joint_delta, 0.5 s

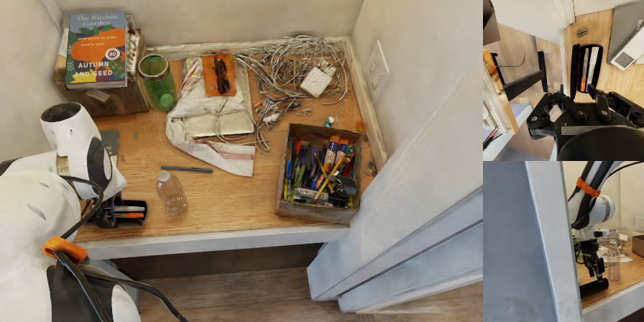R joints 22 30 -2 -111 4 127 107, 524 205 83, -23 -2 -97, 97 2 -23, 62. Camera 235 -110 943, 46 1 -89, 1 -100 0

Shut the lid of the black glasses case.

R494553503549508517500499
